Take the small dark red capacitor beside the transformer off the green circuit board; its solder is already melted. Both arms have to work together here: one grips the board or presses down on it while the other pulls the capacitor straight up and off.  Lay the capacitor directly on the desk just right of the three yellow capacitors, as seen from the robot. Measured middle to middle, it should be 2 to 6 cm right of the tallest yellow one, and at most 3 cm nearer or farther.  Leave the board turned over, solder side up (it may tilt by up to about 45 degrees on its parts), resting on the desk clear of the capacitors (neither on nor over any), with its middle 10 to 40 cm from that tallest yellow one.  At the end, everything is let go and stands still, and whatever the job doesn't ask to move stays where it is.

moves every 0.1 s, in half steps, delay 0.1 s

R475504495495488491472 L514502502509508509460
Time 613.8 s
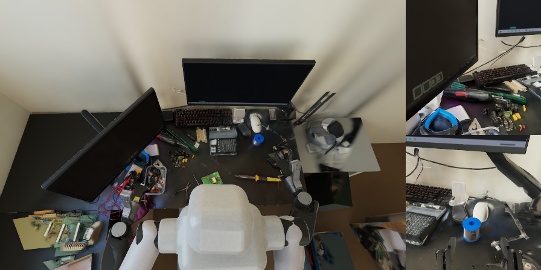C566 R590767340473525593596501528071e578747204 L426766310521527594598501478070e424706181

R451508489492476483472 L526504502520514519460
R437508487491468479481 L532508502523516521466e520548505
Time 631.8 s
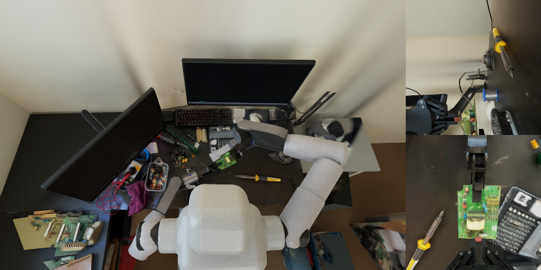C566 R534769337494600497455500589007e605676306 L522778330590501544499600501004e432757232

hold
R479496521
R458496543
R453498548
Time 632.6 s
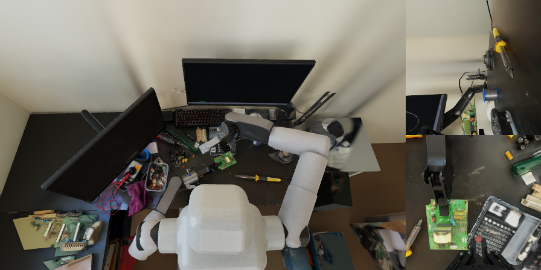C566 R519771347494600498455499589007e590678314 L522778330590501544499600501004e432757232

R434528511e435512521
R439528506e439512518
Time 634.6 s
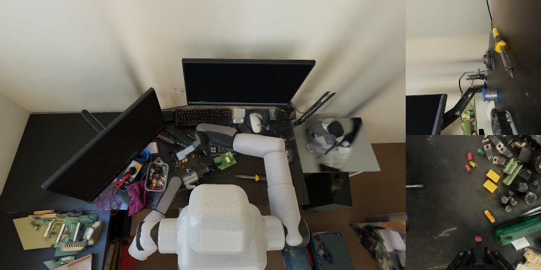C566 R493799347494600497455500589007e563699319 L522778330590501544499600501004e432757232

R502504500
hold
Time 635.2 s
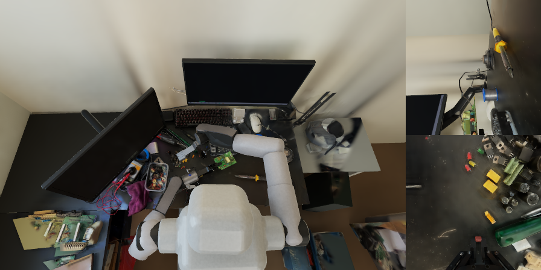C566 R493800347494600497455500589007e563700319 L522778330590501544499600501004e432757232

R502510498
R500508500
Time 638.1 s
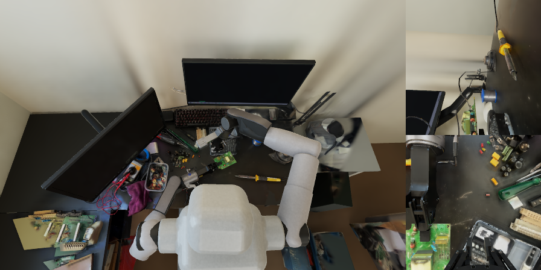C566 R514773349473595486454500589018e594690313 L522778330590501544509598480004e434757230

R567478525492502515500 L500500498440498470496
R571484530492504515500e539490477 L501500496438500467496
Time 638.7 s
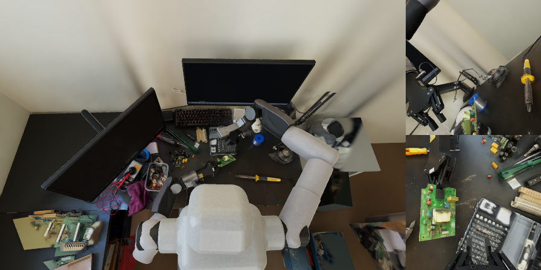C566 R529770355462590481456500590018e604689308 L521778331589500545536561429004e435757228

Re494480503 L503502492407502455496
Re491476505 L505502491407504453496
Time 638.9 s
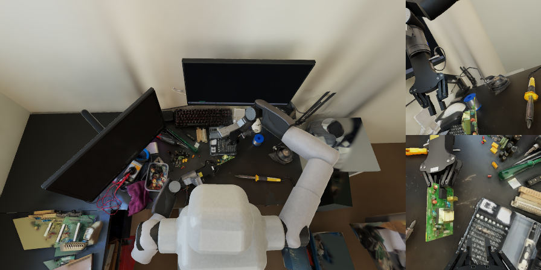C566 R528770355461590481456500590018e604688308 L521778331589500545544526414004e435757228

R504500503 L505502493407502453496
L503500496407500455496
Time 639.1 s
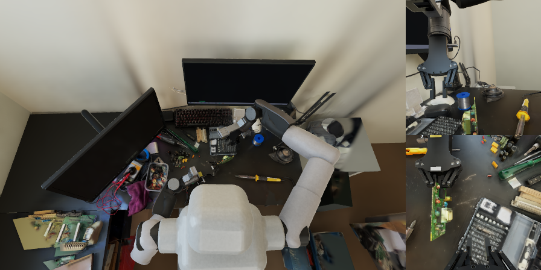C566 R529770355462590481456500590018e603686309 L522779330590501544544487411004e435757227

L500496498407500453496
L500496498409500453496
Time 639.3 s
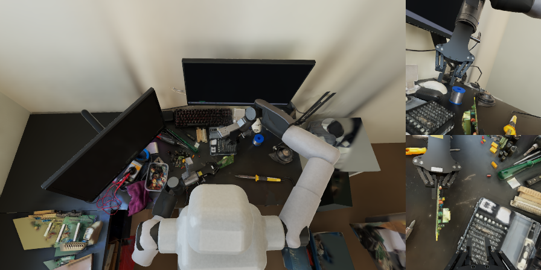C566 R529769355462590481456500590018e603686309 L522779330590501544538450423004e437757226

Re492476503 L500496498407500453496
Re489474505 L500496502407498453496
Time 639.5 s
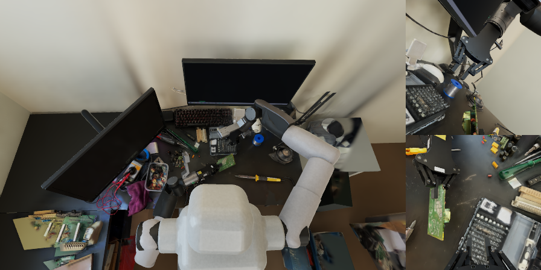C566 R528770355461590481456500590018e603685309 L522779329590501543527421445004e441758224

R506498503 L500496502407498453496
L498496502407498453496
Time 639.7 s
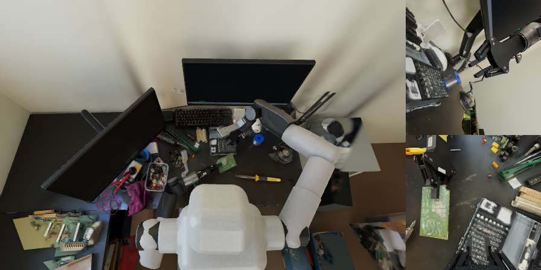C566 R529770355462591481456500590018e602684309 L522779329590501543512403477004e448758223

L497512506441496486496
L499528510475496519496e520500499
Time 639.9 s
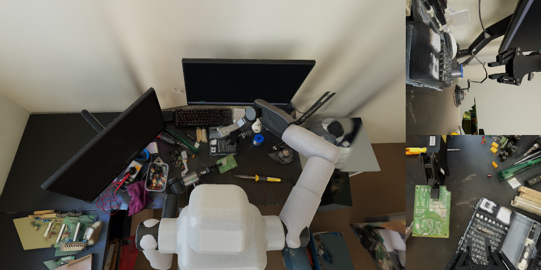C566 R529769355462590481456500590018e602683309 L522780329590505543505400502004e456759222

Re490482503 L497516508492498517496e472500500
Re489480505 L502516500494500517496
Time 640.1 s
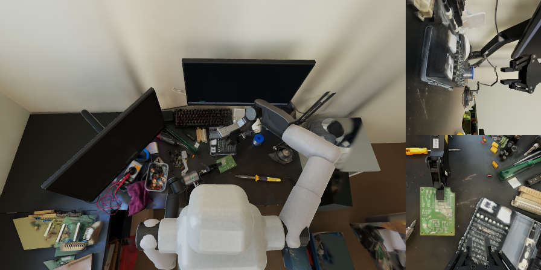C566 R529770355461590481456500590018e602682309 L522782330589513544511401506004e456759222

L502524500491500521496
L504516503492500517496e489502507
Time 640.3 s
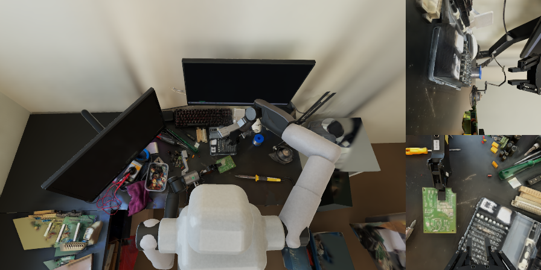C566 R529769355462590481456500590018e601681309 L522786330588522543520402509004e456759222

L501508504495500509496e465502507
L502510500497502510496
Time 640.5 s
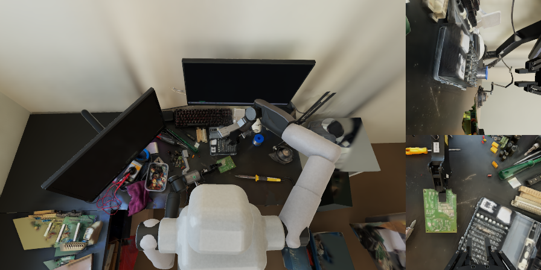C566 R529769355462590481456500590018e601681309 L522787330587526543523403512004e454759223

L502512500496500512496
Re490484503 L502510502496500512496e475500509
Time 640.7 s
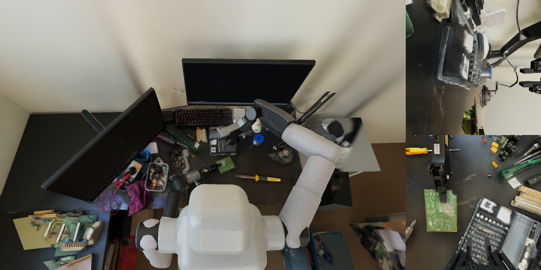C566 R529769355462590481456500590018e601680309 L522789330585531542528405514004e452759224

Re490482503 L504508503495500509496e462500513
L500514500496502512496
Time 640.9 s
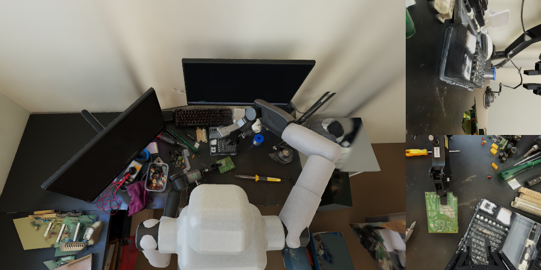C566 R529770355462590481456500590018e600679309 L522790331584535542531406516004e450759225

L502510500497500510496
L502504502497500506496e483500508
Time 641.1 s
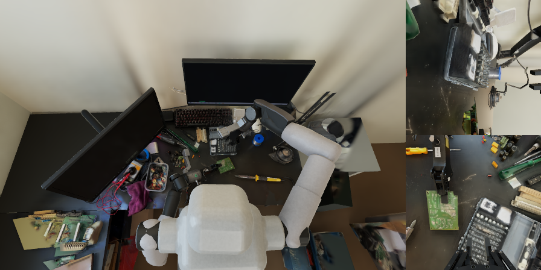C566 R529769355462590481456500590018e600679309 L522791330583539541535408517004e448759226

L504496501e481500507
hold
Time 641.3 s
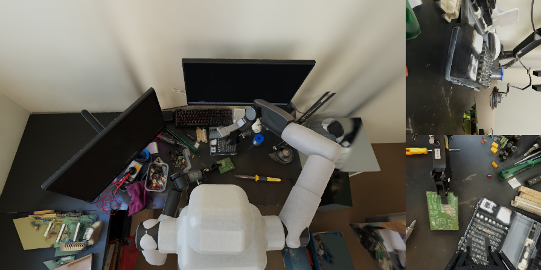C566 R529769355462590481456500590018e600679309 L522791331583539541535408518004e447759226

hold
hold
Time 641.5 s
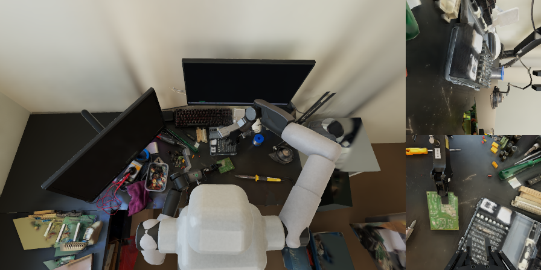C566 R529769355462590481456500590018e600679309 L522791330583539541535408517004e447759227

hold
hold
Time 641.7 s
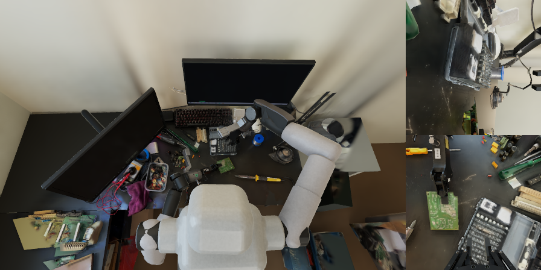C566 R529769355462590481456500590018e600678309 L522791331583539541535408517004e447759227

L500504500
L500508500
L500512500
L500510500e479498505
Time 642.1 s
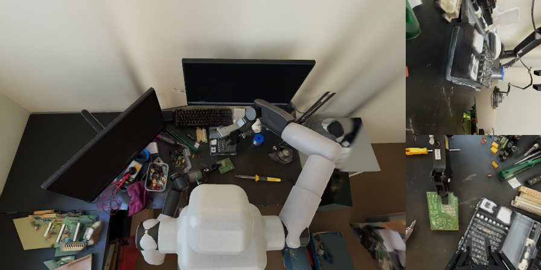C566 R529769355462590481456500590018e600678309 L522792330583539541535408517004e446759227

L500508502e479498507
L500508500
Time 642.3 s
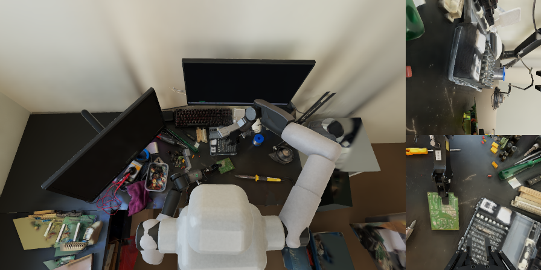C566 R529769355462590481456500590018e600678309 L522793331583539541535408517004e444759227

L500508500
L500510500
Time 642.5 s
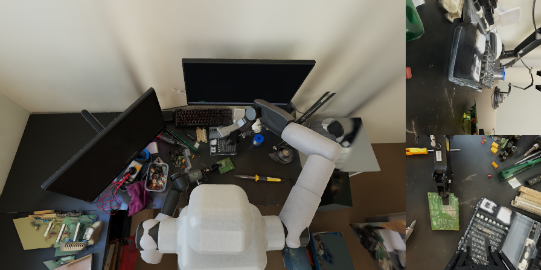C566 R529769355462590481456500590018e600678309 L523793331583538541534408517004e444759228

L498512500
L500500500500500500496
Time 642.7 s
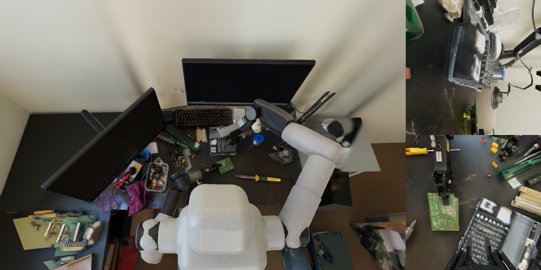C566 R529769355462590481456500590018e600678309 L523793331583538541534407517004e444759228

hold
hold
